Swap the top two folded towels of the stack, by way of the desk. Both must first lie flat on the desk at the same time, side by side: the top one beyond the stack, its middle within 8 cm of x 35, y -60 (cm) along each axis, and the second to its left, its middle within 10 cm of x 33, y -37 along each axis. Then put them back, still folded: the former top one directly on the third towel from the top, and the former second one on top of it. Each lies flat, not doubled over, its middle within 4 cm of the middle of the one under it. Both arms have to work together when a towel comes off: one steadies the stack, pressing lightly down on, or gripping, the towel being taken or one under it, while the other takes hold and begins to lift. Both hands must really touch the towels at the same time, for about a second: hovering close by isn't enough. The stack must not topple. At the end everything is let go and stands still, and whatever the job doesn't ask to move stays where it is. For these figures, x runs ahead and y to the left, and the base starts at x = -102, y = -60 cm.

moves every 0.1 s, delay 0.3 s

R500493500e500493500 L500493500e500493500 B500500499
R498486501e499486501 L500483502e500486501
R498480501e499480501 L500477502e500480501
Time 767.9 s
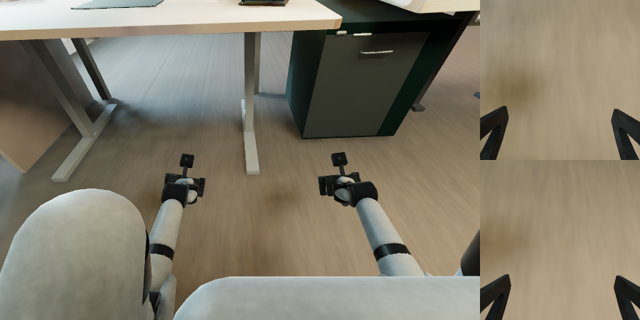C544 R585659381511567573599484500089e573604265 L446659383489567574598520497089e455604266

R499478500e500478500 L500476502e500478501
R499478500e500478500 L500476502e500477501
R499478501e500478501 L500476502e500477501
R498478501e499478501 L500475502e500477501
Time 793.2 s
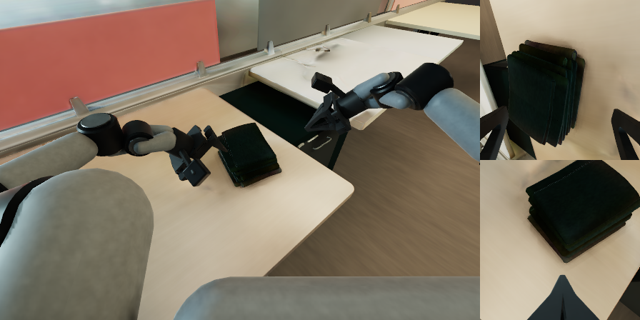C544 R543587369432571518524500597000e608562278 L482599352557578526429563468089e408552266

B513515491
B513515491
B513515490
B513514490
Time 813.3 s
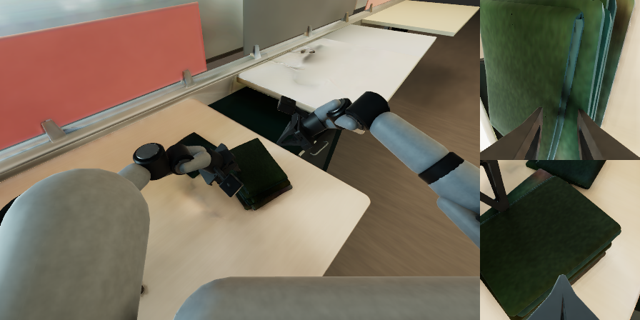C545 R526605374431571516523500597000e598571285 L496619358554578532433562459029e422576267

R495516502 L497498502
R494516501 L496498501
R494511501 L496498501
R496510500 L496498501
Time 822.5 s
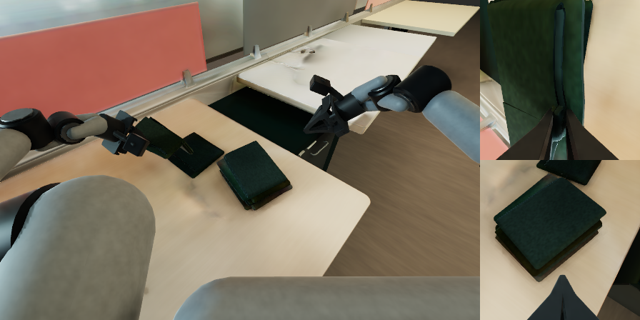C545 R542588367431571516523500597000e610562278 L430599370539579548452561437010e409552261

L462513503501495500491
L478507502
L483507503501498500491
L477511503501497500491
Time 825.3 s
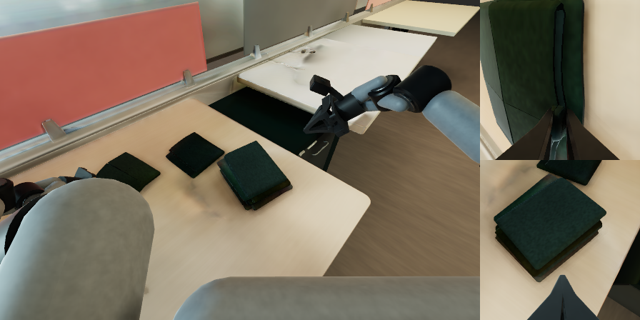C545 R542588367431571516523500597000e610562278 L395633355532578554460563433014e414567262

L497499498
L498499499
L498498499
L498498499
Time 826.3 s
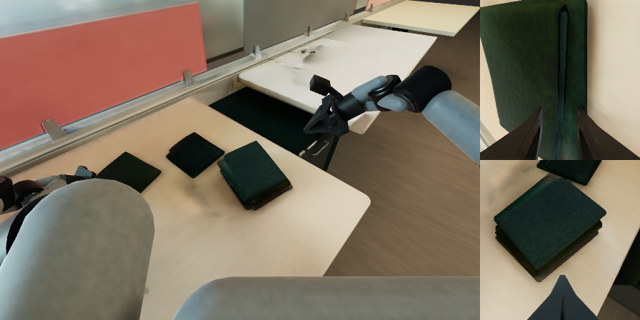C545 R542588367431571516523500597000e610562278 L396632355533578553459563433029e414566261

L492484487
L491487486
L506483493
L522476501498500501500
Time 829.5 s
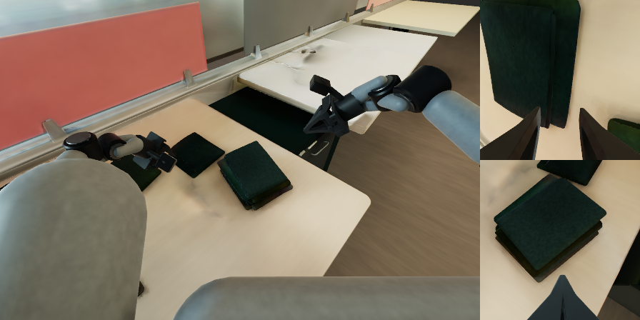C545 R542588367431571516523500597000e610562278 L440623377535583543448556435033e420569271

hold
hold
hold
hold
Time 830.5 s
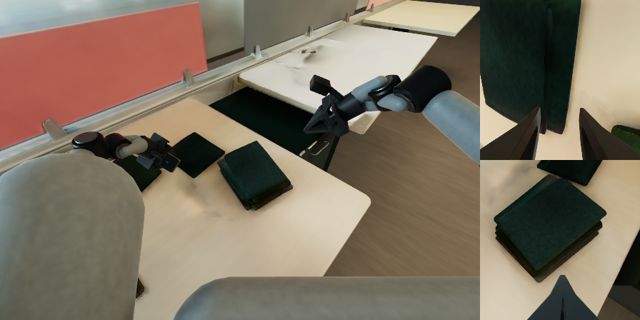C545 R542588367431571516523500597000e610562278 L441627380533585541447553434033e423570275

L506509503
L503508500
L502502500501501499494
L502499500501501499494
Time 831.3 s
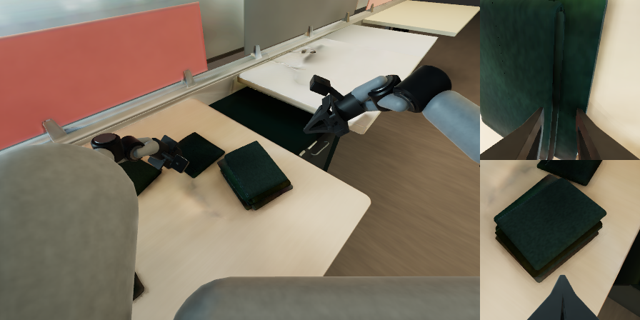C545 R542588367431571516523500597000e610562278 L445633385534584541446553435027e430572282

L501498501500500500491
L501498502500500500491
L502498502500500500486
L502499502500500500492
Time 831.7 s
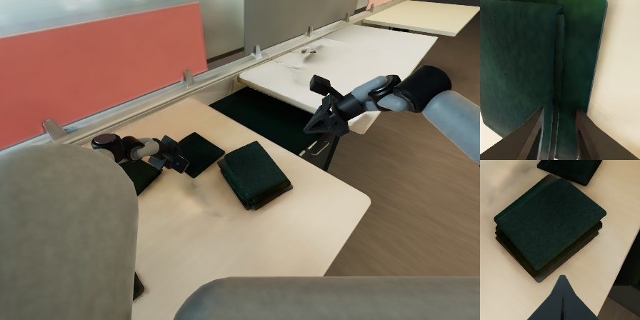C545 R542588367431571516523500597000e610562278 L446633385535584541446554435025e430572282

L502499501500500500487
L501499501500500500490
L500499500500500500491
L500499500500500501491
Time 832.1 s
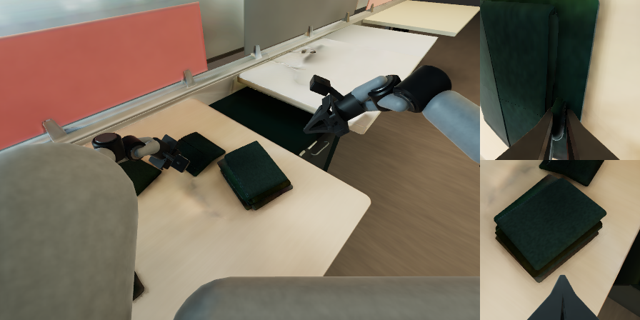C545 R542588367431571516523500597000e610562278 L446633386535584541446554435010e430572283

L500499500500500501491
hold
hold
L500494500
L500488500
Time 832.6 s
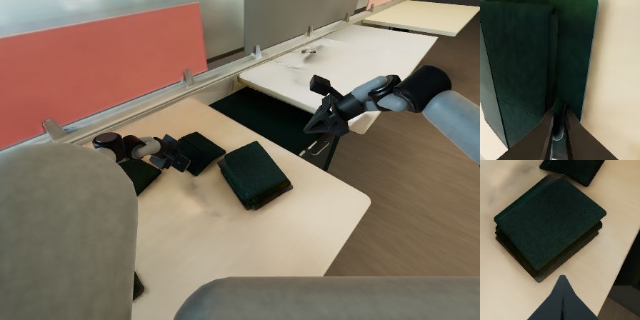C545 R542588367431571516523500597000e610562278 L447632386535584541446554436010e430572283

L501476503
L502468506
L505465509
L507463513
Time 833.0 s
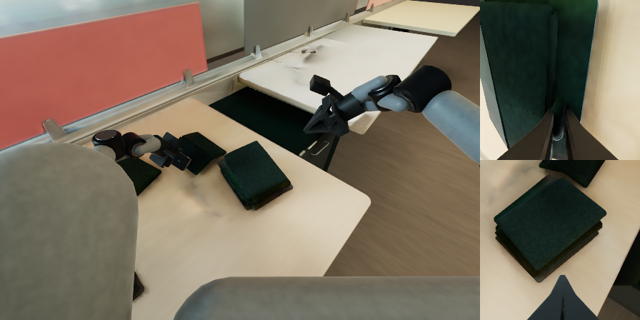C545 R542588367431571516523500597000e610562278 L447630386535584541445554436010e429571283

L509464514
L510464514
L511464514
L514464515
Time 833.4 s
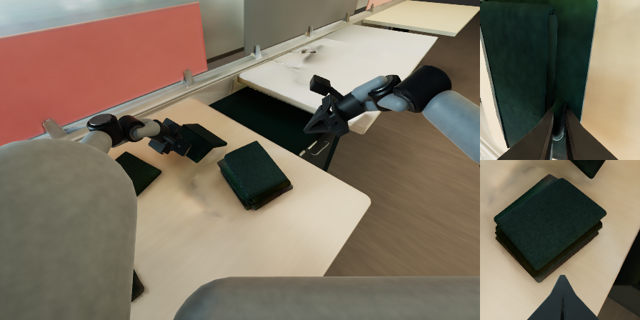C545 R542588367431571516523500597000e610562278 L449618389534585541445553435010e428567284

L509477510
L504490505
hold
L499502500
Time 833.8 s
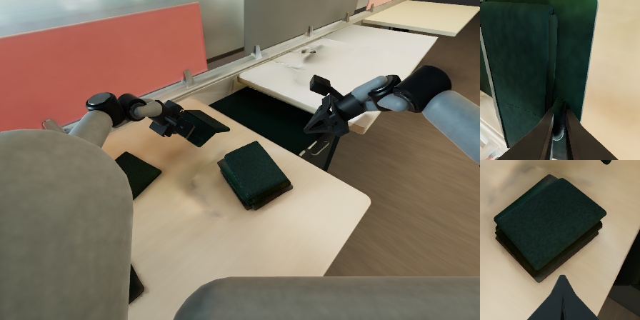C545 R542588367431571516523500597000e610562278 L453605394534585541445553436010e429563287

hold
hold
hold
hold
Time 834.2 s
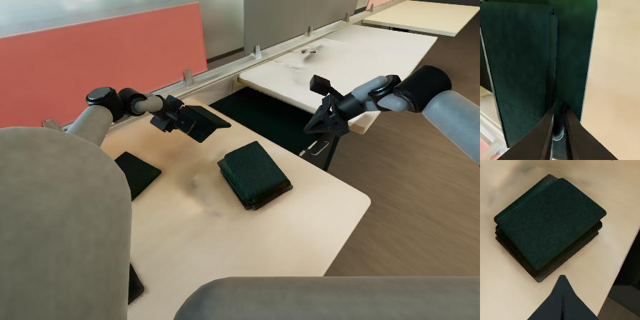C545 R542588367431571516523500597000e610562278 L454603395534584542445554436010e429562288

L515487494499503499492
L530475488499506499492
L539478485501508500492
L533487486502507500492
L528498485500506501492
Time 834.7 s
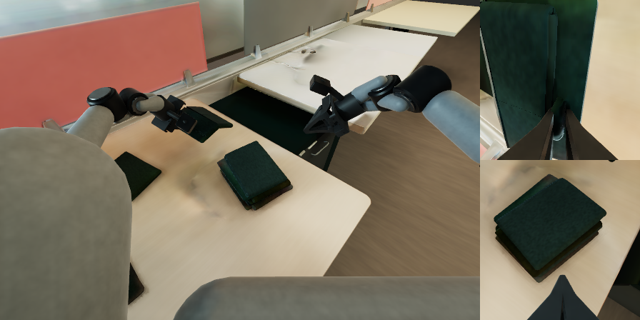C545 R542588367431571516523500597000e610562278 L458602393536585539445553436010e429562287

L529502484499505501492
L532498485500505500492
L532497486500506500492
L531499486500506500492
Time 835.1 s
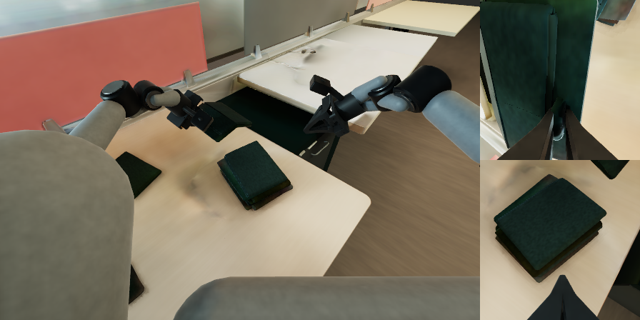C545 R542588367431571516523500597000e610562278 L472597388540584537439554443009e427563285

L533499486500506500492
L534498486500506500492
L534498487500506500492
L534498487501506500492
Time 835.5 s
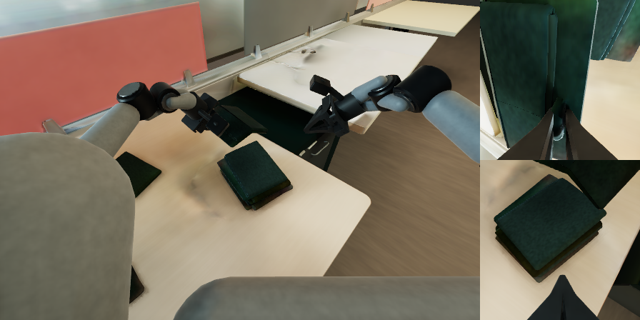C545 R542588367431571516523500597000e610562278 L484597382543584533435554447009e428564285

L533499487501506500492
L534498486501506500492
L533498487501505500492
L534498487501506500492
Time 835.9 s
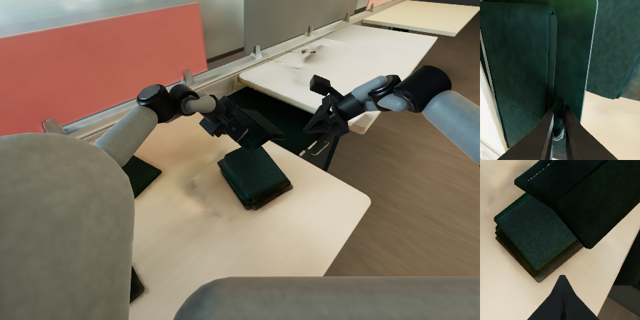C545 R542588367431571516523500597000e610562278 L497597377546584529431554452009e430566286

L514509489501503500492
L495519491
L480524489
L474523487
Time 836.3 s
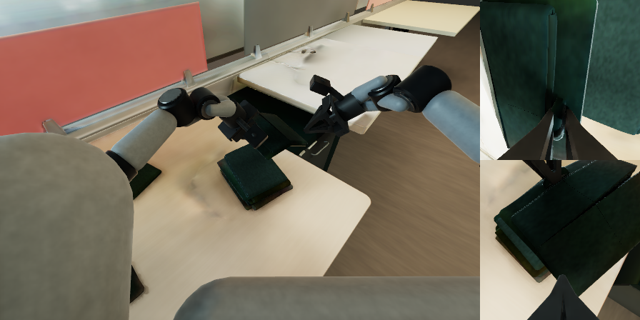C545 R542588367431571516523500597000e610562278 L510597371548584526428555458009e432569286

L474518487
L475517488
L479519488
L483518490
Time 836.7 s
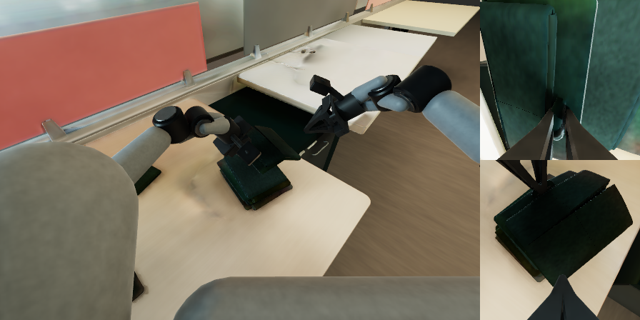C545 R542588367431571516523500597000e610562278 L504607366548584525428554457009e429571281

L490510494
L492507497
L494506498
L493507499
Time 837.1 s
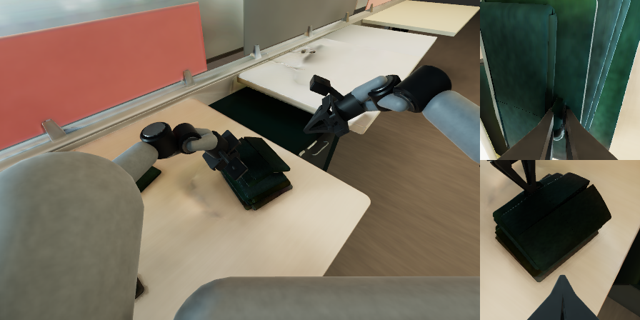C545 R542588367431571516523500597000e610562278 L497615362548584525428554456009e425572275

L495505499
L495504500
L495505501
L495507500
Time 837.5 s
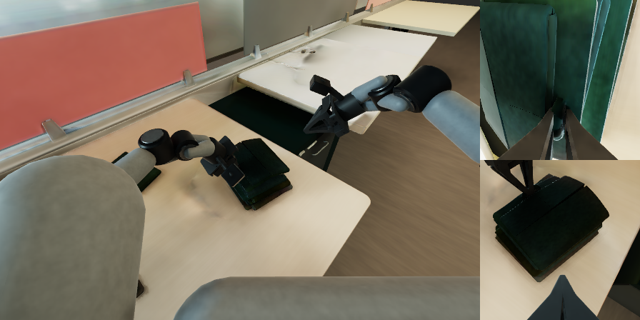C545 R542588367431571516523500597000e610562278 L496618361548584525428555457009e424573273

L495504500
L497500501500501500514
L497498501500501500507
L497496502501500501520
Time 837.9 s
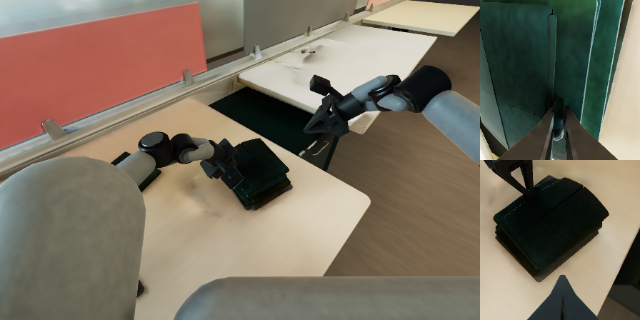C545 R542588367431571516523500597000e610562278 L495620360549583526428555457009e424573273

L500492502501500500513
L500493502501500500509
L499495502
L499495503
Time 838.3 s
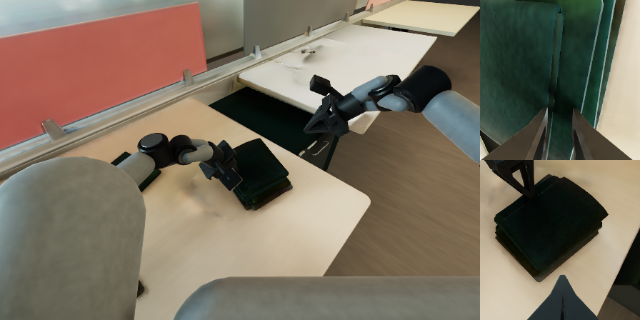C545 R542588367431571516523500597000e610562278 L494621360548584525428555457024e424573273

L499495502
L498496502
L499496502
L498498502
L499498501
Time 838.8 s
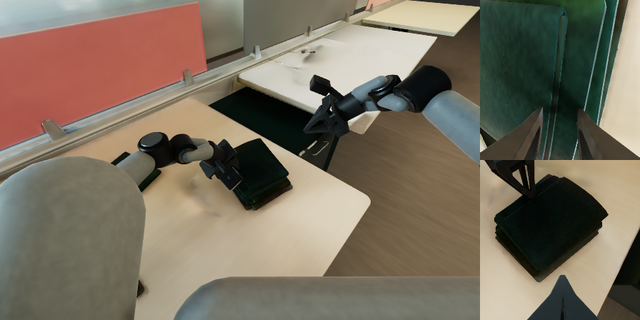C545 R542588367431571516523500597000e610562278 L495620360549584525428555457029e424573273

hold
hold
hold
hold
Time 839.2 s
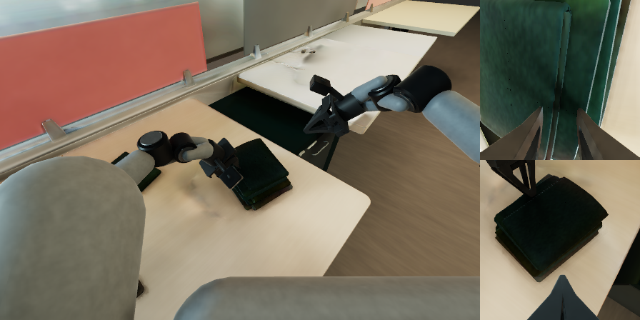C545 R542588367431571516523500597000e610562278 L495619361549584526428555458029e424573273

L495494497
L490488494
L487485493
L487487492
L478493490
L468498490
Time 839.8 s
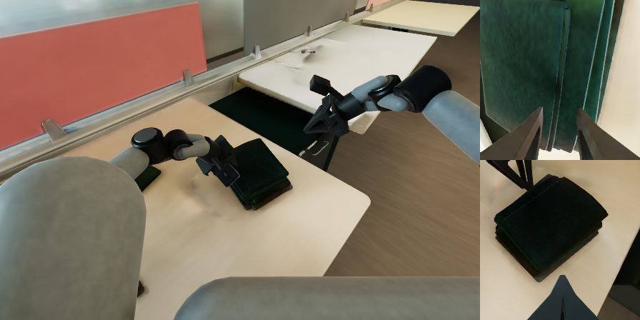C545 R542588367431571516523500597000e610562278 L492615360549583526428555458029e422570272

L463502489
L464503489499498500500
L464503491499495500500
L464503491499494500500
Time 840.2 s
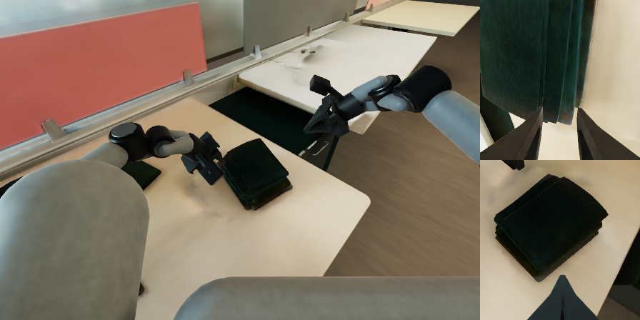C545 R542588367431571516523500597000e610562278 L482611357548584527428555458029e416563268

L465503492499494500505
L463503494499494500505
L464503494499494500500
L462503495499493500500
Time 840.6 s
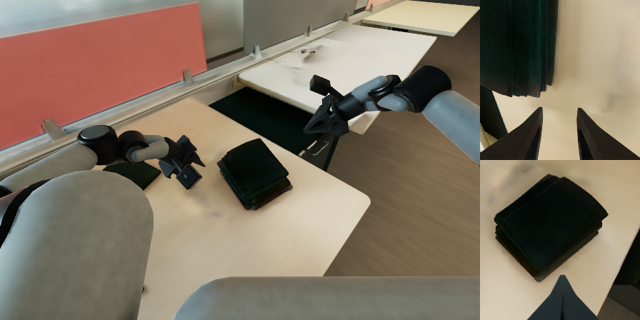C545 R542588367431571516523500597000e610562278 L468611355546584530430555453030e411555262

L460504495499493500500
L460503496499493500500
L460503495499493500500
L461503495500493500500
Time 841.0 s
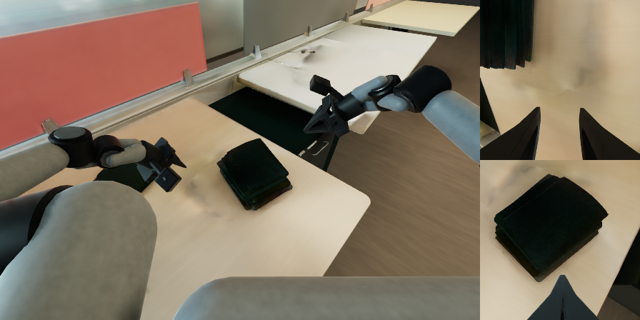C545 R542588367431571516523500597000e610562278 L454611353543584534435555448033e408544259

L461504495499494500500
L462507493498494500500
L463507493499493499500
L465507492499493499500
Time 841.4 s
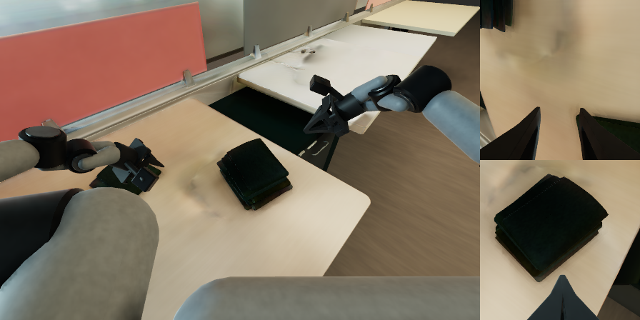C545 R542588367431571516523500597000e610562278 L439611353539584539439555443033e408534258

L464509492499494500500
L464510492499494499500
L464512492499494499500
L465515492498494499500
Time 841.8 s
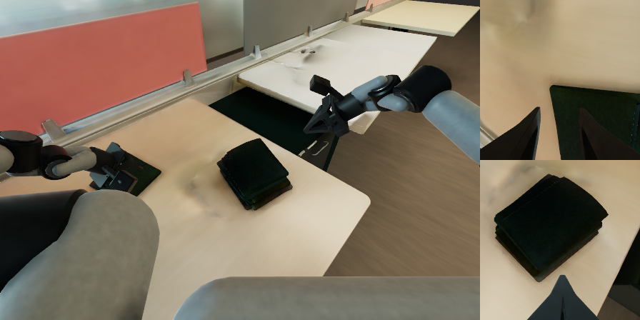C545 R542588367431571516523500597000e610562278 L424612352535584542445555437033e408531258

L467516492499494499500
L471515494500494499500
L481510495500496499500
L486508497500497498500
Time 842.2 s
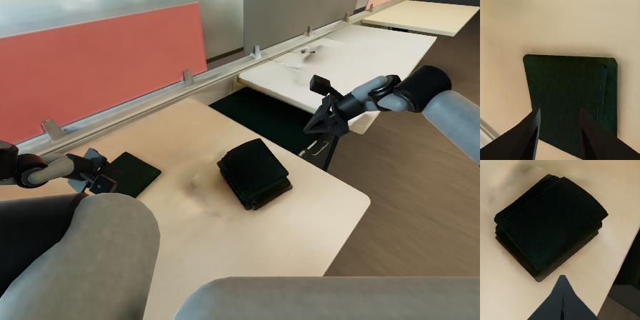C545 R542588367431571516523500597000e610562278 L409616350531584544450554432033e408533258

L486507496
L485509495499497499500
L489510494
L491508496499498499500
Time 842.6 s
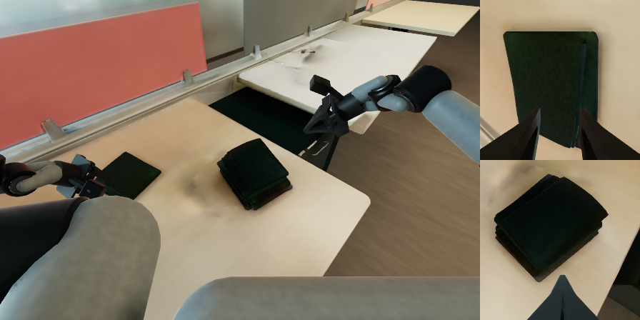C545 R542588367431571516523500597000e610562278 L401619350529584547455555430033e407538257

L492507496
L494507496
L493506496499499500500
L494506496e500504500
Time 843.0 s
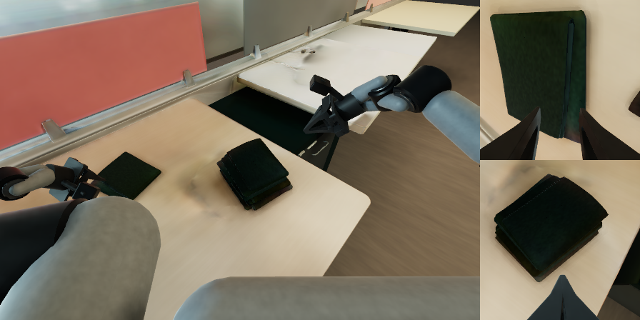C545 R542588367431571516523500597000e610562278 L396621349527584547457555428033e407542257

L494505497500499500500
L496505497
L501503497
L501502497
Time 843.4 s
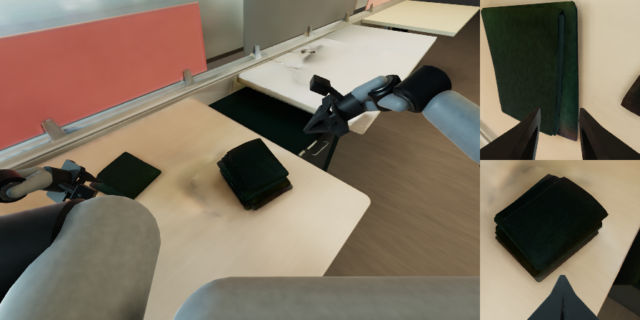C545 R542588367431571516523500597000e610562278 L393622349526584547457554427033e407544257

L501503497
L501503497
L501503497
L501503497
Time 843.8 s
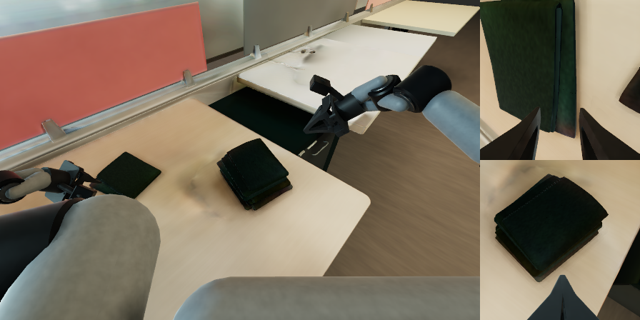C545 R542588367431571516523500597000e610562278 L392623349526584548458554427033e407545257

L500502498
hold
hold
hold
hold
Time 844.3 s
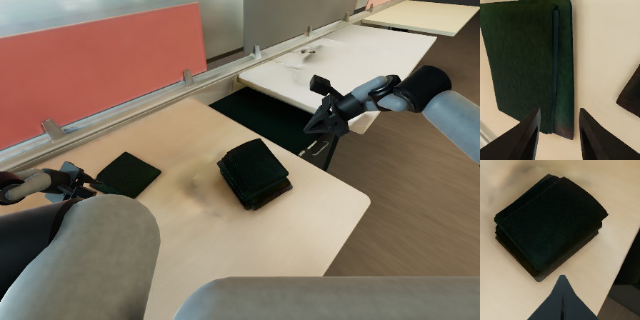C545 R542588367431571516523500597000e610562278 L392623348526584547458554427033e407545257

L502504506500498499500
L505509513500497499500
L507512517500496499500
L506508521501496499500
L502507518501497500500
L501507514
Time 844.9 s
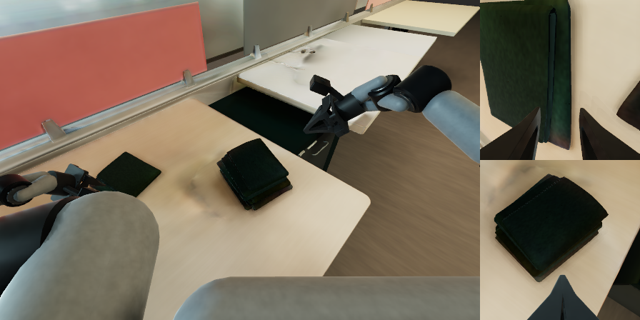C545 R542588367431571516523500597000e610562278 L394627349526584547460554425033e408550257

L500506508
L500504505
L499500503501500501494
L499499502501499501494
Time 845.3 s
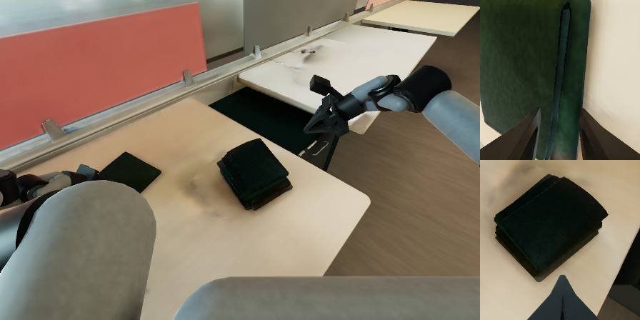C545 R542588367431571516523500597000e610562278 L396632354525584548463554424033e411558260

L499499501
L500498502
L499498502
L499498502
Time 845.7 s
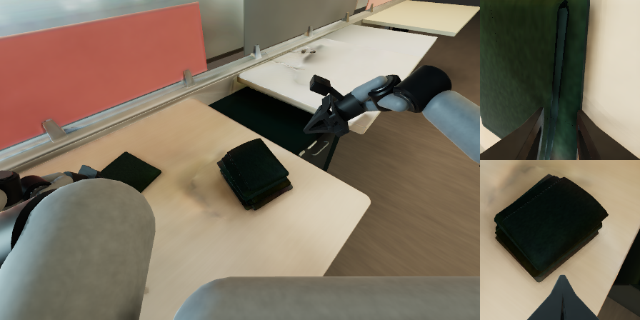C545 R542588367431571516523500597000e610562278 L396633355525584548462554425027e411560260

L499498502500500500491
L500498503500500500491
L501497503500500500486
L500497503500500500492
